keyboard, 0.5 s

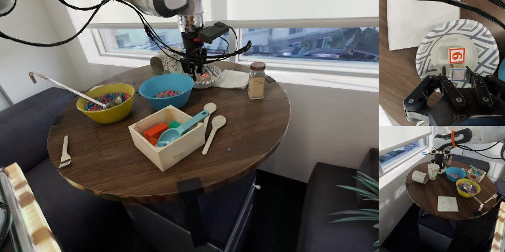R -10 332 749, 0 100 0, -58 0 -82, 46. Camera 354, -7 60 80, 99 11 0

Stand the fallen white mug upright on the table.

> a1 r37 w1
